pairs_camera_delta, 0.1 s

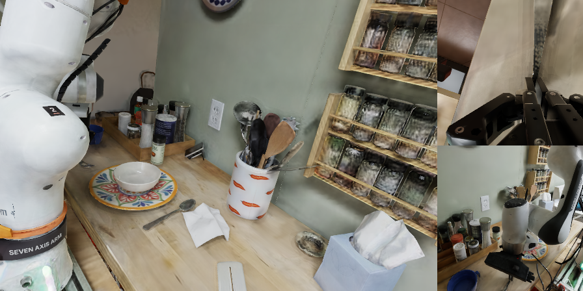R -491 37 967, -21 91 37, 43 -25 87, 8. Camera 513, 18 -91 -38

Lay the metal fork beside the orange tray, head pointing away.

position x=+22 y=-21 z=-9 rotation rx=+1.5 ry=-7.0 rz=-4.1 grip=-8
